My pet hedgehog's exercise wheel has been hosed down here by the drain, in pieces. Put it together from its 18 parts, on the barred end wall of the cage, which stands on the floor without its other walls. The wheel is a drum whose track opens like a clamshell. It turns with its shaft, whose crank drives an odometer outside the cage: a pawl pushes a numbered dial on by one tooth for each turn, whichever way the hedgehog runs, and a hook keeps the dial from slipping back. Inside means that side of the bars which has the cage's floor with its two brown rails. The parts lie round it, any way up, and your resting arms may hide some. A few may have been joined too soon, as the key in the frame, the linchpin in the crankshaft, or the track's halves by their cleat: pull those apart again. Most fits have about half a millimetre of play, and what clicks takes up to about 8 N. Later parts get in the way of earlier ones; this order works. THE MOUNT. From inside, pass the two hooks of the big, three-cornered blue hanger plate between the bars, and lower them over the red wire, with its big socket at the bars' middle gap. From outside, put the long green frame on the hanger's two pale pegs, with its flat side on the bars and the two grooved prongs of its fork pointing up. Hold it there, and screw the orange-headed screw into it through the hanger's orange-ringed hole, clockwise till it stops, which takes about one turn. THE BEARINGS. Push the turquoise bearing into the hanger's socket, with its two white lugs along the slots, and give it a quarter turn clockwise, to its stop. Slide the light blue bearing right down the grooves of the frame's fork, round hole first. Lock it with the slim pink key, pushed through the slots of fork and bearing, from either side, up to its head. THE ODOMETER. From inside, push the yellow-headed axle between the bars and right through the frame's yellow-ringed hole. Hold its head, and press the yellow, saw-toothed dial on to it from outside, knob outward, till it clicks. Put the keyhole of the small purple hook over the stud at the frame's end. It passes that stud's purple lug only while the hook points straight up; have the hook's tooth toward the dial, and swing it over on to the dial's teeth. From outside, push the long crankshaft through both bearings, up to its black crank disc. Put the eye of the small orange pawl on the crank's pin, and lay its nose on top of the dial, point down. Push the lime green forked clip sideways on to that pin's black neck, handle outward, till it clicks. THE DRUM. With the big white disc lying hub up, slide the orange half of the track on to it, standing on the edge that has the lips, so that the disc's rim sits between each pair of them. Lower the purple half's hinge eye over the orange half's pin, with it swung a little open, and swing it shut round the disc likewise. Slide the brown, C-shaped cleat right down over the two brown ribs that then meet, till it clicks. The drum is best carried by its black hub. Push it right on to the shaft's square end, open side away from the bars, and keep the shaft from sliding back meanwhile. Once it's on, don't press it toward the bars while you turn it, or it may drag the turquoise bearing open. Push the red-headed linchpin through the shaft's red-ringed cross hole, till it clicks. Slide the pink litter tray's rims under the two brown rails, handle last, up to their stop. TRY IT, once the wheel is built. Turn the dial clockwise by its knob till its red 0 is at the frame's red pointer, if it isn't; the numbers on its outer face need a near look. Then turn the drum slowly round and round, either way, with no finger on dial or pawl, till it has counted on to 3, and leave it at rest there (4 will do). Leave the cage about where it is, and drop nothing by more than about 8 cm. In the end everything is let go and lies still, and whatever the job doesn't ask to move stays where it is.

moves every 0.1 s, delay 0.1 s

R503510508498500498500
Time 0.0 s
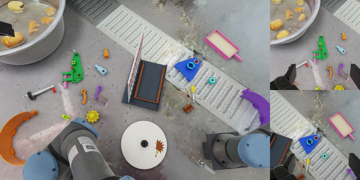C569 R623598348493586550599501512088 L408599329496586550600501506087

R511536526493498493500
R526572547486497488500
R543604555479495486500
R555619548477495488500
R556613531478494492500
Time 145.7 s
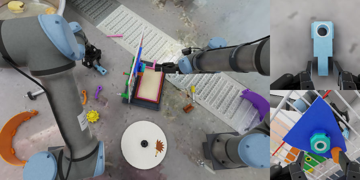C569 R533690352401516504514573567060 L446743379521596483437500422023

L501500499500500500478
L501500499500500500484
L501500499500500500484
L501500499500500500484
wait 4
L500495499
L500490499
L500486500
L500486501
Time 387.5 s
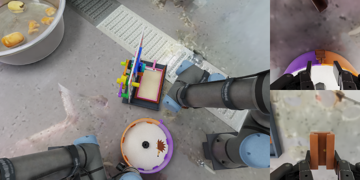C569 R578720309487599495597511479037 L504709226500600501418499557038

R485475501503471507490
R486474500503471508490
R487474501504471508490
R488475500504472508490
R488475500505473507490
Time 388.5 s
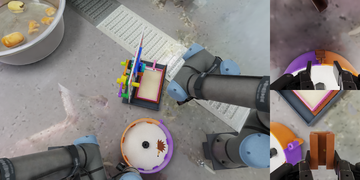C569 R568698309472595490576528559037 L504709226500600501418499557038

R494482499505483505490
R495485500504486505490
R496488500503489504490
R497491500502491503490
R498494500502495501490
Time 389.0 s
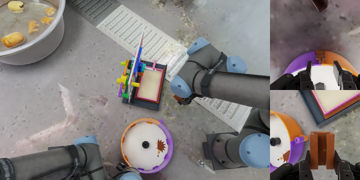C569 R566692309468594489560529575037 L504709226500600501418499557038

R498497500
hold
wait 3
R499499500500499501490
R497496501501496502490
R493491502503491504490
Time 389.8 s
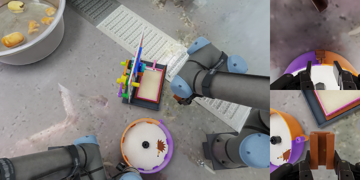C569 R565691309467594489557529577037 L504709226500600501418499557038

R488485503505487505490
R484480503507483507490
R481476503508480508490
R479472503510476510490
R478469503511474510490
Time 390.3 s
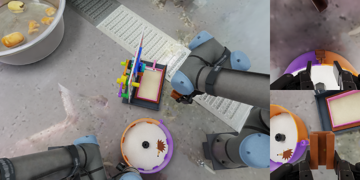C569 R558682310460591489531525592037 L504709226500600501418499557038

R478465503513473511490
R478463502514472512490
R479461501516472513490
R479460500516471512490
R481459499517472512490
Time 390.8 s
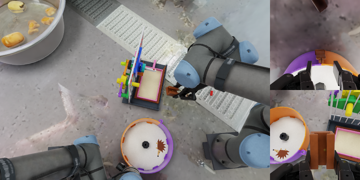C569 R549666311448585489486504599037 L504709226500600501418499557038

R482460498517473511490
R484461497517475512490
R486463497516477510490
R488466496514479509490
R491470496513482508490
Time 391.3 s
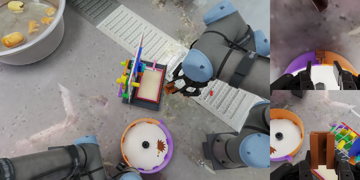C569 R542649309439578488451475584037 L504709226500600501418499557038

R493476497511486507490
R495482497508490506490
R496488498505494503490
R498494499502497501490
R499498500
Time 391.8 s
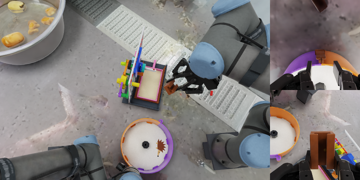C569 R540642308435575487442462572037 L504709226500600501418499557038

hold
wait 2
L505496505501502498500
L517485520505505493500
L532468540511510486500
L542450559518513481500
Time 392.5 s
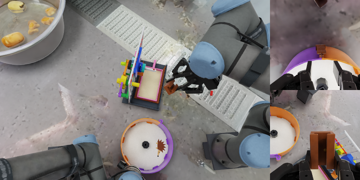C569 R540642308436575487442462572037 L509705233507600506421502562038

L542435570524515480500
L536426574527514482500
L525426568527512485500
L515435555524509489500
L507455536517505493500
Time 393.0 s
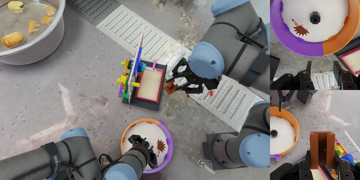C569 R540642308436575487442462572037 L523675262536585538435493576038

L503478517508502497500
L501494505
hold
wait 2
L505489509503501499500
L516462532512504496500
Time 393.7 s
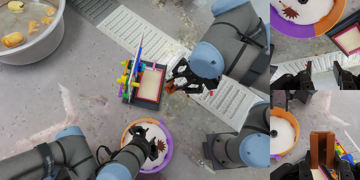C569 R540642308435575487442462572037 L524669267539581543437489577038

L526427560523506493500
L526403576532507493500
L517403572532505495500
L507429551524503497500
L501465524511501499500
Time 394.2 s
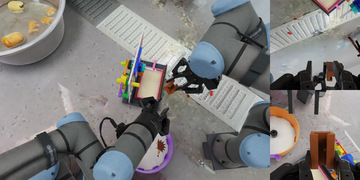C569 R540642308435575487442462572037 L533633295549555568441463572038

L500491506
hold
hold
hold
L502501502500500500521
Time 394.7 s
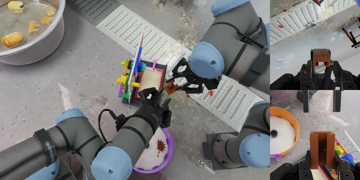C569 R540642308435575487442462572037 L533631296549553569442461571038

L504503504500500500521
L505505507500499500519
L506505508500499500507
L504504507
L504504506
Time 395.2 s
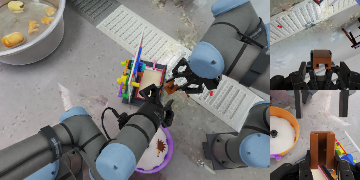C569 R540642308435575487442462572037 L535632299549553569441461571058

L503504506
L504504506
L503502504
L503502504
L503503504
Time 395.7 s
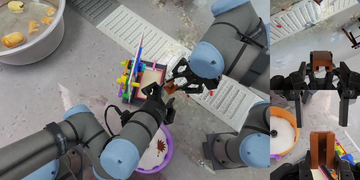C569 R540642308435575487442462572037 L536634301549553569441461571058

L503504505
L503503504
L502502504
L502502503
L502503503
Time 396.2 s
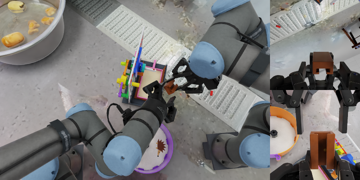C569 R540642308435575487442462572037 L537635302549553569441461571058

L502503503
L502502503
L501501503
L501501502
L501501502
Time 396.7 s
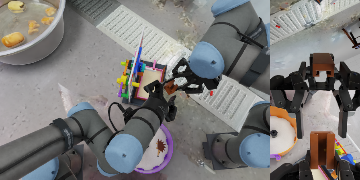C569 R540642308435575487442462572037 L538636303549553569441461571058

L501502502
L502501503
L501502503
L502502503
L501502502
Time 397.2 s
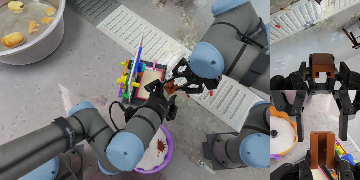C569 R540642308435575487442462572037 L539636304549553569441461571058

L501502502
L501501502
L501501502
hold
hold
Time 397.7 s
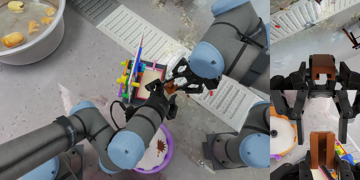C569 R540642308435575487442462572037 L539637305549553569441461571058

L500500501501500499460
L500500501501500499460
L500501500500500500460
L500501499499500501460
L500501500500500500464
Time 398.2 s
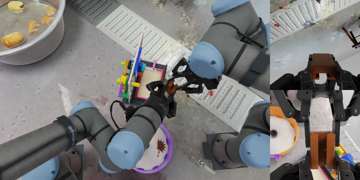C569 R540642308435575487442462572037 L539637305549553569441461571037

L500501500500500500464
L500500500500500500464
hold
hold
hold
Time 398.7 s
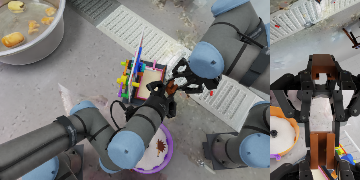C569 R540642308436575487442462572037 L539637305549553569441461571037

hold
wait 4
R501499500500500500515
R501499500500500500515
R501499500500500500515
R500500501500500500512
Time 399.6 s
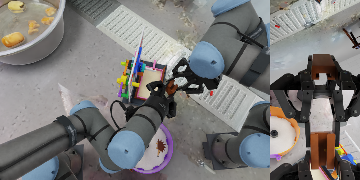C569 R540642308436575487441463572051 L539637305549553569441462571037

hold
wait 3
R510489503
R529467506
R537457506
R525470503
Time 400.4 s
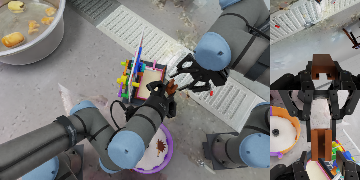C569 R548633310436575487442463572052 L539637305549553569441461571037

R508490500
R500499500
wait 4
L500504497499500500490
L502516488494500500490
L504533473488500500490
L504551458480500501490
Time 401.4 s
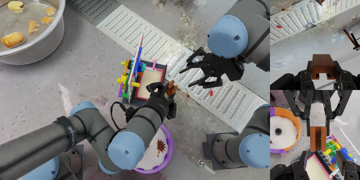C569 R550630310436575487442463572052 L540641302549557566441466573037

L501564444475498503490
L494573433471496505490
L486578423470494507490
L476580417469492510490
L466578413469489513490
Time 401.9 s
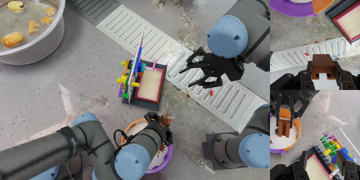C569 R550630310436575487441463572052 L536673272540583539437495577037

L456572414471487515490
L448564418475486517490
L444555426479487518490
L445545435483487518490
L450535447487489516490
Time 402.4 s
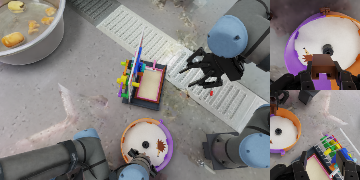C569 R550630310436575487441463572052 L515701236511599508422504562037

L460524461491491512490
L473514476495495508490
L487506489498497504490
L496502497
hold
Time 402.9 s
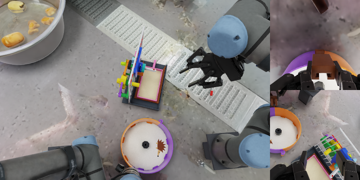C569 R550630310436575487441463572052 L504707226499600501416499555037

hold
hold
L499503500
L499505500
L499507500
L499507500
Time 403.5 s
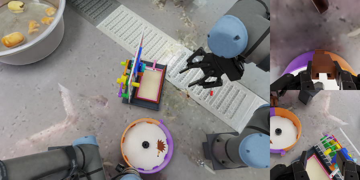C569 R550630310436575487441463572052 L504708226499600501416499555037

L499506500
L499505500
L499504500
L499504500
L499504500
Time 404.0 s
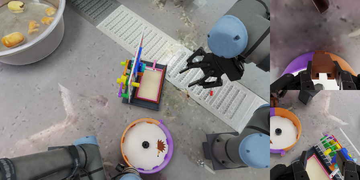C569 R550630310436575487441463572052 L504710226499600501416499555037

L500504500
L500504500
L499504500
L499504500
L499504500
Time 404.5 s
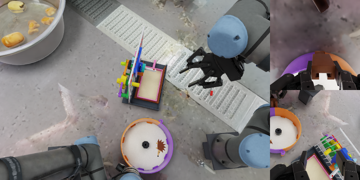C569 R550630310436575487441463572052 L504712226499600501416499555037

L499507500
L499510500
L499509500
L500509500
L499508499
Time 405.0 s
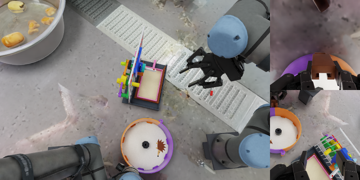C569 R550630310436575487441463572052 L504715226499600501416499555037

L499510499
L499508499
L499508500
L499507500
L499507499
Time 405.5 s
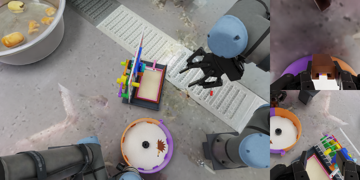C569 R550630310436575487441463572052 L504718226499600501416499555037

L499505499
L499504499
L499504499
L499505499
L499505499
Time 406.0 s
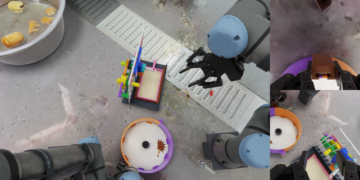C569 R550630310436575487441463572052 L504720226499600501416499555037

L499504499
L499503499
L499503499
L498503499
L498503499
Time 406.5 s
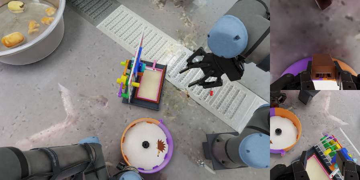C569 R550630310436575487441463572052 L504722226499600501416499555037

L499503499
L499503499
L499503499
L499503500
L499503499
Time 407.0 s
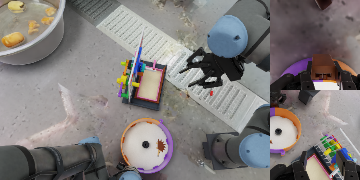C569 R550630310436575487441463572051 L504723226499600501416499555037

L499503499
L499503499
L499503499
L499502499
hold
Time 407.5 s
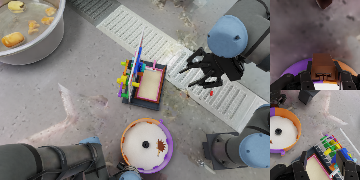C569 R550630310436575487441463572051 L504724226499600501416499555037

hold
L500500500
L500500500
hold
hold
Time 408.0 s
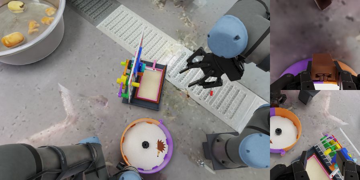C569 R550630310436575487441463572051 L504723226499600501416499555037

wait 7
L500501500
hold
hold
hold
hold
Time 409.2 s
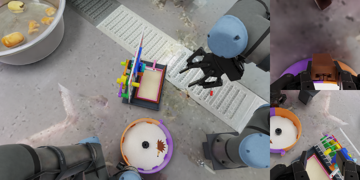C569 R550630310436575487441463572051 L504724226499600501416499555037

L500500500500500500515
L500500500500500500515
L500500500500500500515
L500500500500500500510
hold
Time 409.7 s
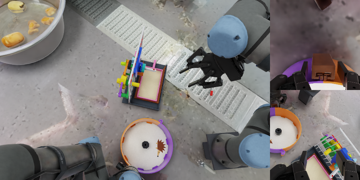C569 R550630310436575487441463572051 L504724226499600501416499555051

hold
L501496500
L502485501
L503471501
L502462500
L500462499
